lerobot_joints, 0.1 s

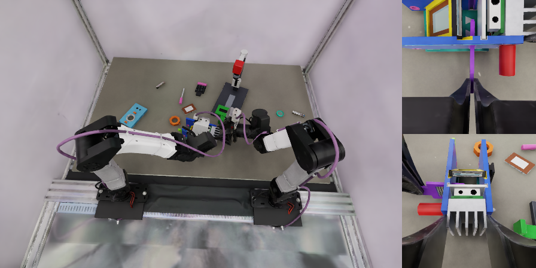R joints 20 91 23 45 -53 -21, 263 -70 77, 23 94 -24, 97 -24 1, 49. L joints -68 93 49 -16 -35 -45, 200 15 54, 68 -17 -71, -23 -97 1, 5. Camera -192 -1 869, 49 1 -87, 4 -100 2
{"right_j1.pos": 20.3, "right_j2.pos": 91.5, "right_j3.pos": 22.6, "right_j4.pos": 45.3, "right_j5.pos": -53.2, "right_j6.pos": -21.1, "right_grip.pos": 56, "left_j1.pos": -68.2, "left_j2.pos": 92.8, "left_j3.pos": 48.7, "left_j4.pos": -15.7, "left_j5.pos": -35.3, "left_j6.pos": -45.3, "left_grip.pos": 5}

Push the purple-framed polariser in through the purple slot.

{"right_j1.pos": 20.3, "right_j2.pos": 91.4, "right_j3.pos": 22.2, "right_j4.pos": 44.2, "right_j5.pos": -53.8, "right_j6.pos": -21.7, "right_grip.pos": 40, "left_j1.pos": -66.5, "left_j2.pos": 95.8, "left_j3.pos": 51.7, "left_j4.pos": -16.8, "left_j5.pos": -35.5, "left_j6.pos": -46.4, "left_grip.pos": 0}
